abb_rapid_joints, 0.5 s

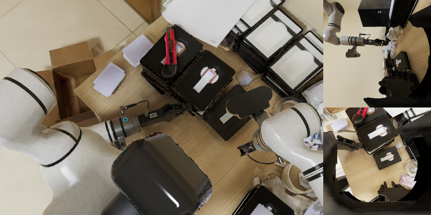R joints 70 94 -134 -84 -109 -84 184, 330 -64 118, 7 4 -100, 93 -37 5, 24. L joints 20 -107 148 63 153 -61 -79, 290 124 123, 90 -43 0, -1 0 -100, 0. Camera 40 -37 1011, 21 22 -95, 73 -69 0
T_ROB_R: MoveAbsJ [70.4,93.6,-133.9,-83.5,-109.4,-84.2,183.6], vmax, fine, tool0;
T_ROB_R: g_MoveTo 24.1;
T_ROB_L: MoveAbsJ [19.7,-107.2,148.5,62.7,153.3,-61.3,-79.4], vmax, fine, tool0;
T_ROB_L: g_MoveTo 0.0;

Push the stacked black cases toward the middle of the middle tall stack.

T_ROB_R: MoveAbsJ [60.4,90.7,-134.6,-85.8,-110.8,-83.0,184.6], vmax, fine, tool0;
T_ROB_R: g_MoveTo 32.9;
T_ROB_L: MoveAbsJ [20.6,-107.2,149.0,63.2,153.3,-61.1,-78.8], vmax, fine, tool0;
